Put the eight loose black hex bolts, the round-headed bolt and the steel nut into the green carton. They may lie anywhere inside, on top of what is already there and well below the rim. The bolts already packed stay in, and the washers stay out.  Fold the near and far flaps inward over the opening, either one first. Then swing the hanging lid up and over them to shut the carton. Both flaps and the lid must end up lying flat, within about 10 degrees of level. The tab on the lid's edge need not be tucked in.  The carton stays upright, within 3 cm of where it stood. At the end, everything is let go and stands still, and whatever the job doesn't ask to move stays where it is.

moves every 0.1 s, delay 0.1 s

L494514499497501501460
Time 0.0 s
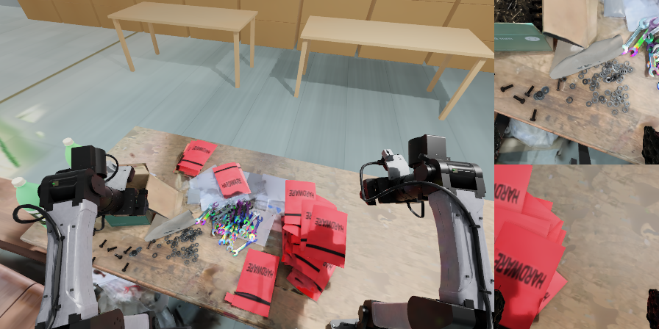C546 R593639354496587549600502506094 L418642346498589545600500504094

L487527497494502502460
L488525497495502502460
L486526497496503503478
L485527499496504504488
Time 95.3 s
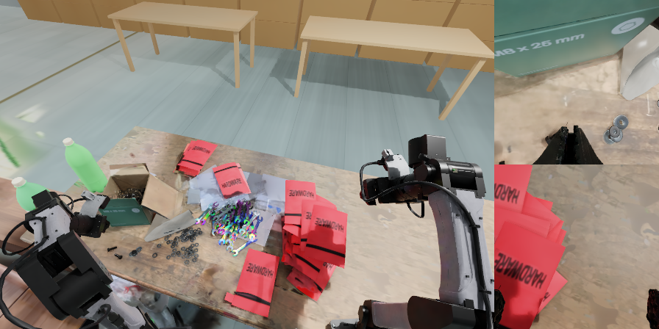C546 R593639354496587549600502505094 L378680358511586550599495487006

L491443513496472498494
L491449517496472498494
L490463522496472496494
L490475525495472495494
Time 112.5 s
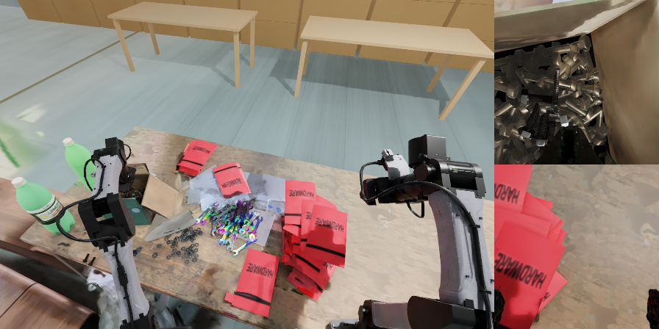C546 R593639354496587549600502505094 L378694403476595522515481597006

L498506506502497504494
L498506502500498504494
L499503500500498504494
L498496502501498505494
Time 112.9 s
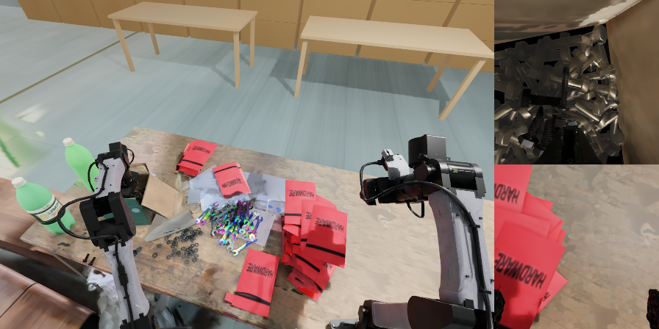C546 R593639354496587549600502505094 L379699401477595519515484598006

L498494502501499505494
L497492502501499506494
L498492501501499505494
L498492501501499505494
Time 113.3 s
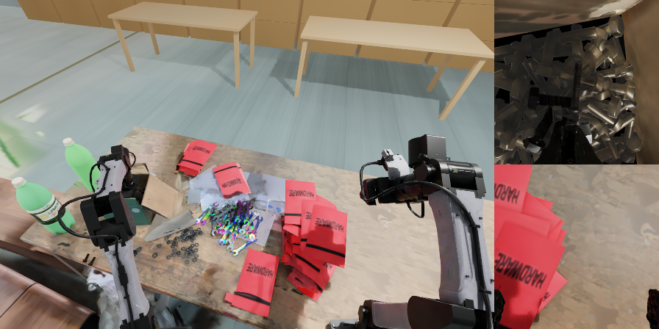C546 R593639354496587549600502505094 L380701400477596517515486598006

L498491500501499505528
L497489499501499505528
L498489497500499504521
L497486498500499504500
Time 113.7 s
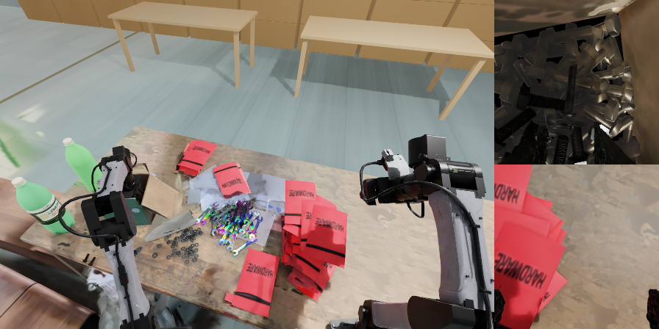C546 R593639354496587549600502505094 L380703401477596518515485598032

L497484499501499505500
L497484499501499504500
L497485499501499504500
L498485500502499502500
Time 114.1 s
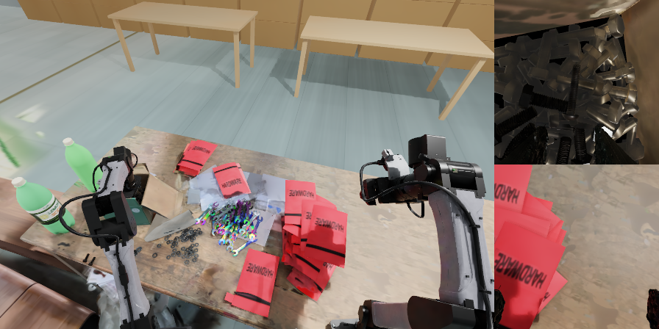C546 R593639354496587549600502505094 L379703400475595517515487598033

L499486501502499502500
L500487503503499501500
L500489504503500501500
L500493505
